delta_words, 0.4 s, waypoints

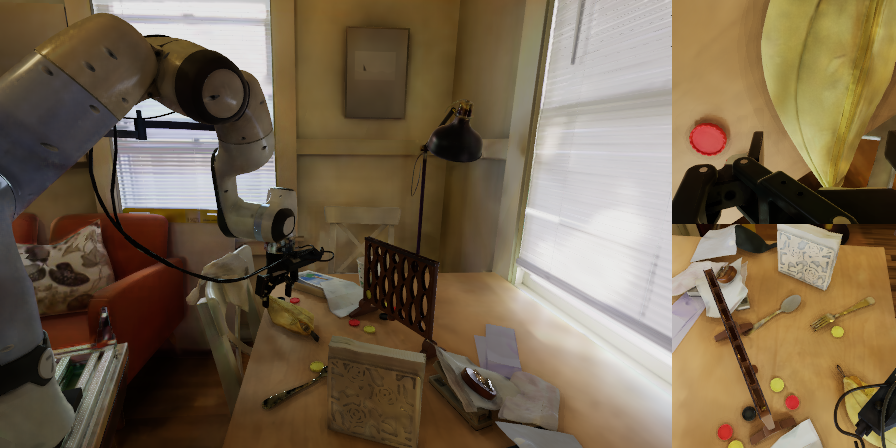R -170 454 921, -7 100 5, -60 0 -80, 88. Camera 496, 0 23 97, 100 -1 0

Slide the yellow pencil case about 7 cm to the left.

R right 17 up 105 near 22 ccw 1 close 1
